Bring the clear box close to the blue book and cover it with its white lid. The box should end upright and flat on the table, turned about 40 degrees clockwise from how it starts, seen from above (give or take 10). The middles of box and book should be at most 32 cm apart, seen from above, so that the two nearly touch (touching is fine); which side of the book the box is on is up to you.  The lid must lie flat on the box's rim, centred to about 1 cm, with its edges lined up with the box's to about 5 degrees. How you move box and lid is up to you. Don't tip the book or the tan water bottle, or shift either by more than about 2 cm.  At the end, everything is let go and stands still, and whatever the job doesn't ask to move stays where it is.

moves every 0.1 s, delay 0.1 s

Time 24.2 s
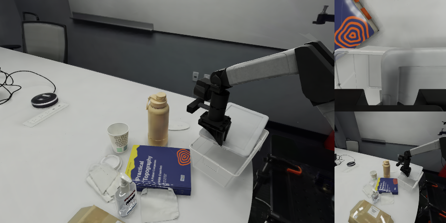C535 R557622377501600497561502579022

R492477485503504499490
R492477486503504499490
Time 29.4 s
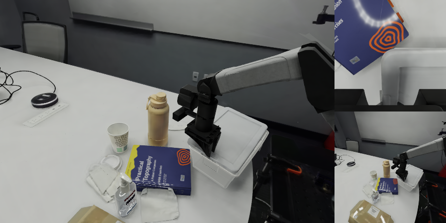C535 R542621361501600500566499575021

R503507493
R503506492
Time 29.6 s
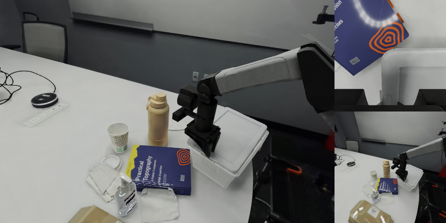C535 R542622361501600501566499575021

R503505493
R502503495
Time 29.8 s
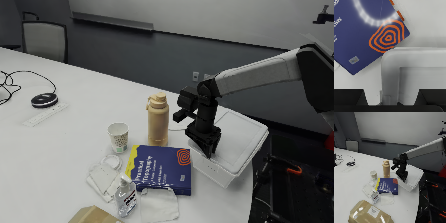C535 R543622360502600500566499575021

R500501498
R500501499
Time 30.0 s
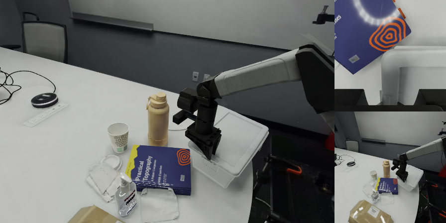C535 R543623359502600499566499575021

hold
hold
hold
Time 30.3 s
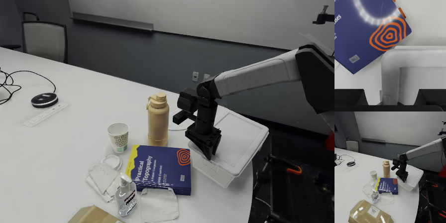C535 R543623359502600499567499575021

hold
R500500500500500501514
R501500500500500501513
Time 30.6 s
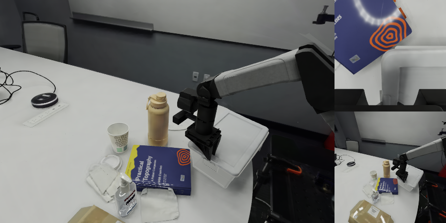C535 R543623359502600499567499575022

R500500500500500501512
R499498501
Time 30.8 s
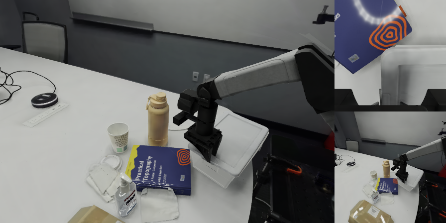C535 R544624359503600499567499575034

R498497502
R498497502
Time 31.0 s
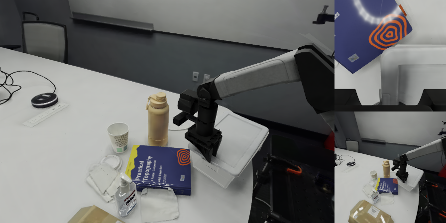C535 R543624359503600499567499575032

R499497502
R499497501
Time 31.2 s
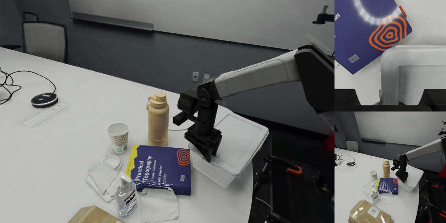C535 R543624359502600499567499575032

R501485500
R502472499
R509452496502500502513
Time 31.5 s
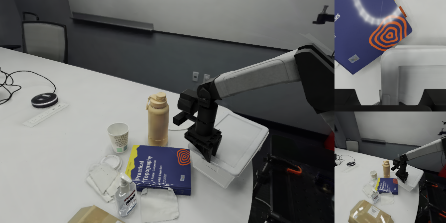C535 R544623359503600499567499575032

R514434494504500505513
R522425492505500507516
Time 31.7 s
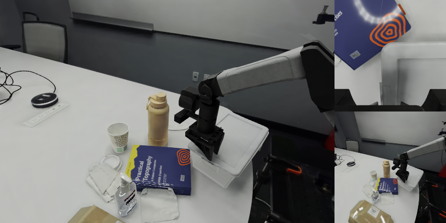C535 R544618358502600499567499575043

R530427488505500506508
R532445489503499503512
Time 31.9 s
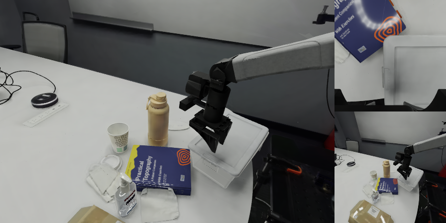C535 R546605357496600504567500575053

R532463490501499500500
R523483493
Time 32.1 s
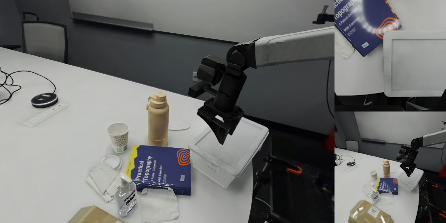C535 R550596355492599507567500575059

R516494495498499497500
R509498497499499497500
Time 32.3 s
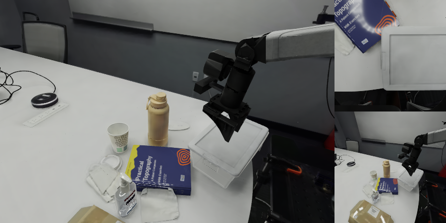C535 R553593354492599507567500575061

R507498498
R506498499
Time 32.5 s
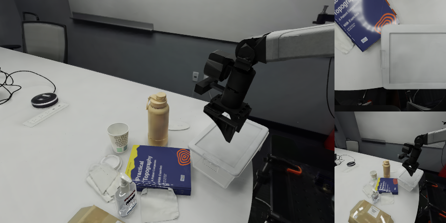C535 R554593354493600506566500575061

R506498499
R505498499
R504498500
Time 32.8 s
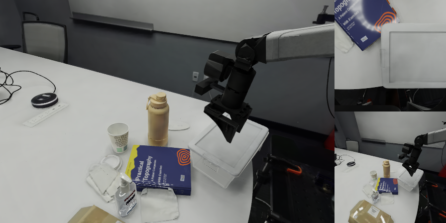C535 R554593354493600506566500575061

R503498500
R502498501
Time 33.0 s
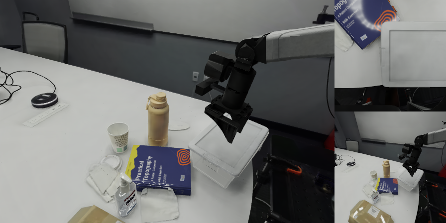C535 R555593354494600505566500575061

hold
hold
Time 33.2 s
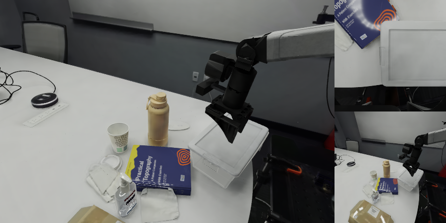C535 R555593353494600505566500575061

hold
hold
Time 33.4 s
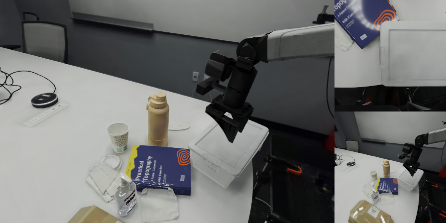C535 R555593354494600505566500575061

hold
hold
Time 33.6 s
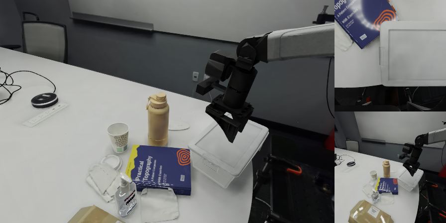C535 R555593354494600506566500575061

hold
hold
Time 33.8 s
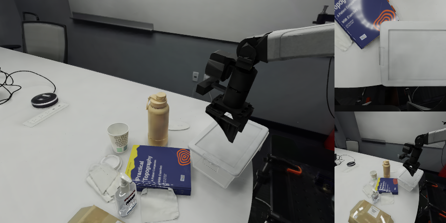C535 R555593354494600506566500575061

hold
hold
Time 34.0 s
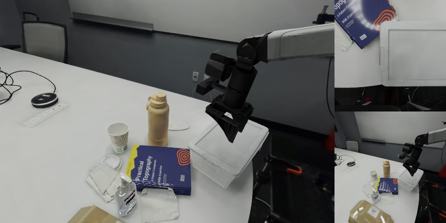C535 R555593354494600506566500575061

hold
hold
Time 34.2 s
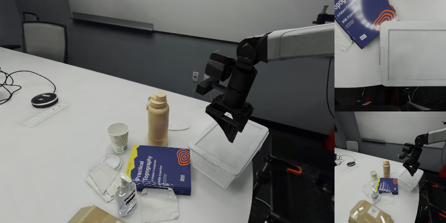C535 R555593354494600506566500575061

hold
hold
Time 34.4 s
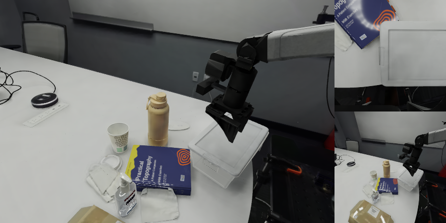C535 R555593354494600506566500575061

done
